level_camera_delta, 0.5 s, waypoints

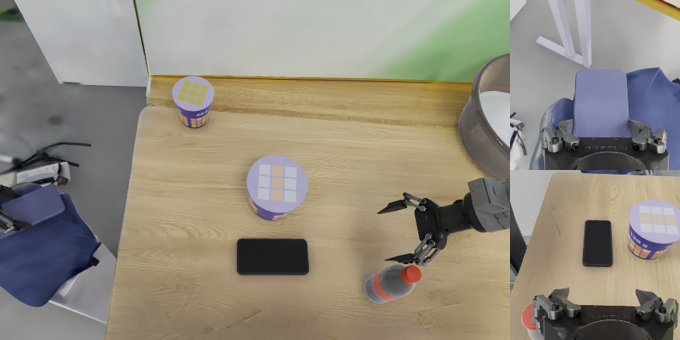R 330 743 224, -57 82 -1, -1 0 100, 92. L -439 926 313, 31 93 17, 50 -1 -86, 80. Camera 907, 9 90 43, 99 -10 0

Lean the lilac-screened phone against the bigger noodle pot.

R428477497524482510487 L502460500499500499488
